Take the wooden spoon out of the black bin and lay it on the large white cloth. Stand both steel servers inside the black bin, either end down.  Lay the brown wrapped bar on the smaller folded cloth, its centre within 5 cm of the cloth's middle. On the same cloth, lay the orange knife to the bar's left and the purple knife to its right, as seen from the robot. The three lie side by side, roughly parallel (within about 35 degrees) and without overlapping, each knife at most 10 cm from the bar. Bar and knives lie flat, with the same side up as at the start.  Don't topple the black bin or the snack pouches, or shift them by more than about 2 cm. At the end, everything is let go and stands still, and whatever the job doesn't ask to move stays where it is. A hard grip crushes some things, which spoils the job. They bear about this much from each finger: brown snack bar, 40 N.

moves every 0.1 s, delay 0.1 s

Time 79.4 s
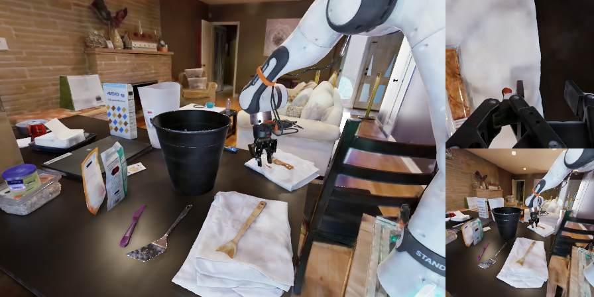C523 R547607454514597480412503452050e577471380

R479491442509509509500
R480491443509509509500
R480490444509509509500
R479488445509509508500
R480487447509509508500
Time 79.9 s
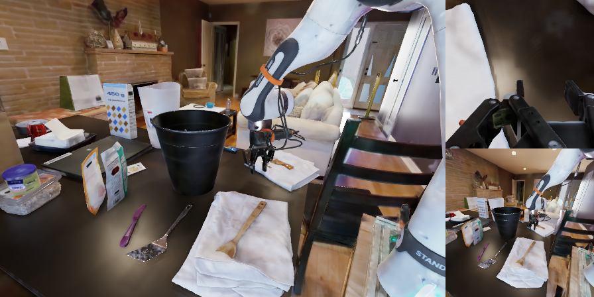C523 R538607437506599489408501461050e578462369

R479486448509509507508
R478485448509509507508
R478485450508509507505
R478484451508509506505
R478483453508509506505
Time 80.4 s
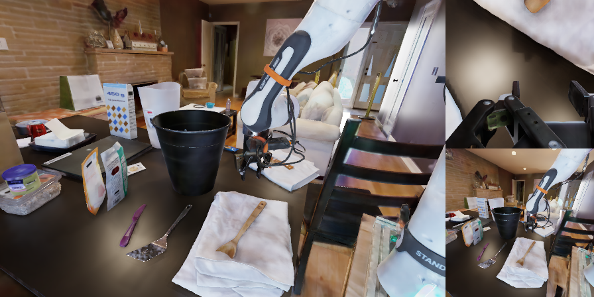C523 R527605421499600499404499471059e579456359

R479483456509509505500
R478483457509509504505
R478483458508509504505
R478483460507509504500
R477483462507509503505
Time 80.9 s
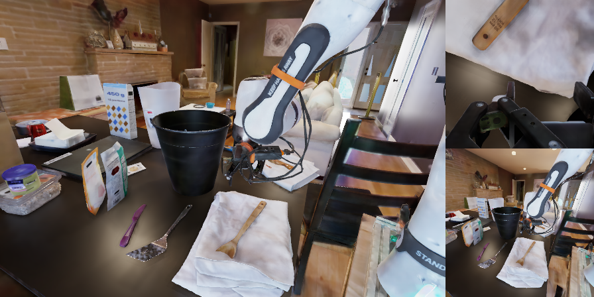C523 R516601406496600509402498482068e580453350

R476483463507510503505
R475484464506510503500
R473485464505510502500
R473486465505510501500
R473486468505510500500
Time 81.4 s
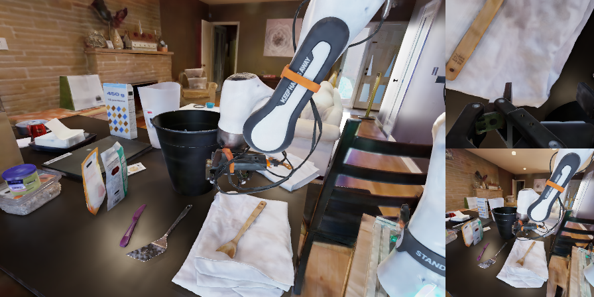C523 R504597393495599516400496494073e579451344

R470486470505510499500
R468487472504510499500
R467488473504510498500
R466491473504510498500
R464494472504510497500
